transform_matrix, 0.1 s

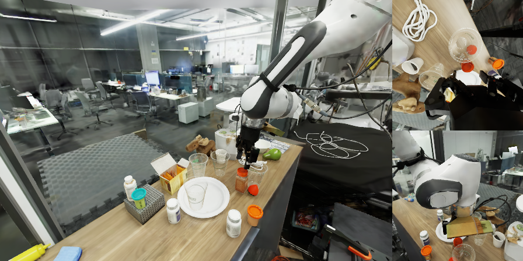R 523 -145 141, 7 16 -98, -79 61 4, 66. Camera 267 383 541, 64 -66 -40, -73 -68 -5
matrix: -0.607 -0.792 0.073 0.523 -0.777 0.610 0.157 -0.145 -0.169 0.039 -0.985 0.141; gripper: 0.066

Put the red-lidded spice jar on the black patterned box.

matrix: -0.542 -0.837 0.083 0.517 -0.823 0.548 0.149 -0.144 -0.170 0.013 -0.985 0.138
